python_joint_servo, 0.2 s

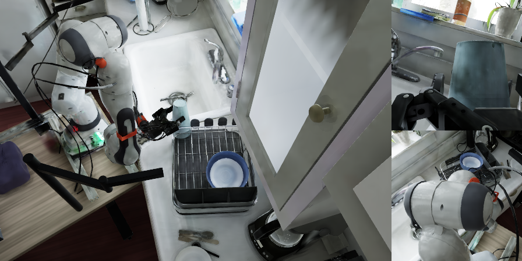R joints -32 22 -42 -164 110 66 -11, 334 -256 158, 98 -1 17, -6 -96 28, 88. Camera -38 -923 1201, 30 44 -84, 82 -57 0
arm.servo_j([-0.556, 0.382, -0.726, -2.854, 1.927, 1.150, -0.198])
arm.gripper.move(0.088)

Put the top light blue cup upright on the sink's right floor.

arm.servo_j([-0.543, 0.366, -0.727, -2.845, 1.928, 1.188, -0.165])
arm.gripper.move(0.047)
